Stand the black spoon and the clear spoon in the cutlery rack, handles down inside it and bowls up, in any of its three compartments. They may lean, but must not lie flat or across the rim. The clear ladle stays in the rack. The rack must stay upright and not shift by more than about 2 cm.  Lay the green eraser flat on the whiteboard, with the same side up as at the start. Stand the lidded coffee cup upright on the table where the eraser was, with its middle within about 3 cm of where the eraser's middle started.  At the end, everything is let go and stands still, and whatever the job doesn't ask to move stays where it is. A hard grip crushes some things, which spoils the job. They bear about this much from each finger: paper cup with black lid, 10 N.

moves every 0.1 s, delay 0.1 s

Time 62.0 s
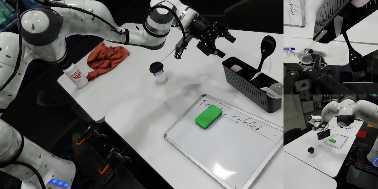C539 R539619405559562449565501576089e400536388

R503500501
R503500502
R503500502
R502500502
R502501502
R502501501
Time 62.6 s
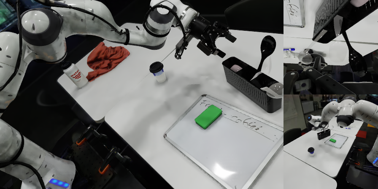C539 R539619405559563449565501576089e400536388

hold
hold
hold
hold
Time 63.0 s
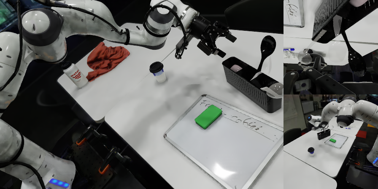C539 R539619406559563449565501576089e401536388

hold
hold
hold
hold
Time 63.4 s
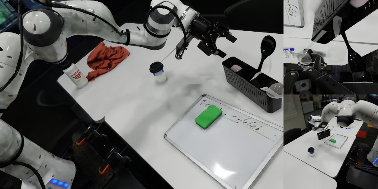C539 R539620406559562449565501576089e401536388

hold
hold
hold
hold
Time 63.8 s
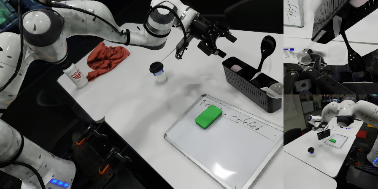C539 R539619406559562449565501576089e401536388

hold
hold
hold
hold
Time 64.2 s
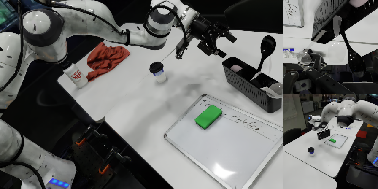C539 R539619406559562449565501576089e401536388

hold
hold
hold
hold
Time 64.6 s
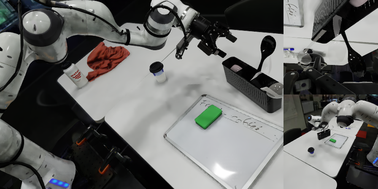C539 R539619406559562449565501576089e401536388

done
